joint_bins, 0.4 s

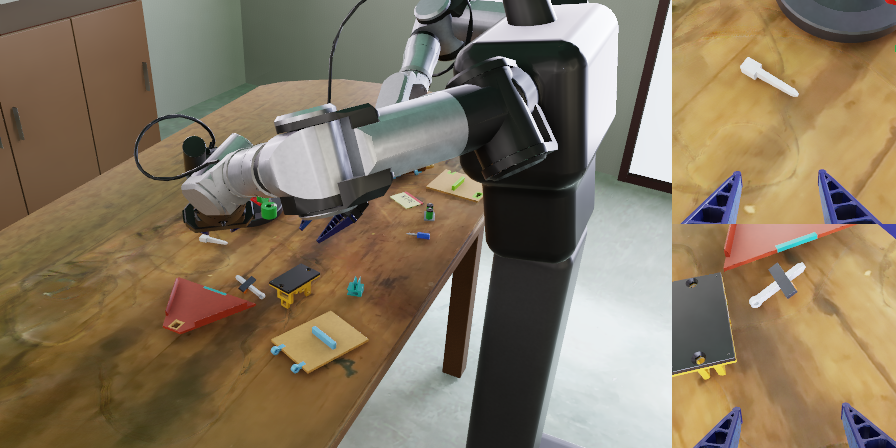R joints -88 -40 100 -115 -9 33 -10, 343 136 80, 34 75 -57, 91 -41 0, 55. L joints -62 81 -73 -92 119 26 132, 490 231 94, 47 -53 -71, -75 -66 0, 43. Camera -241 1130 788, 40 -76 -51, -88 -47 0

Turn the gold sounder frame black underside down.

134 133 125 133 128 112 110 157 128 128 128 128 128 128 128 108
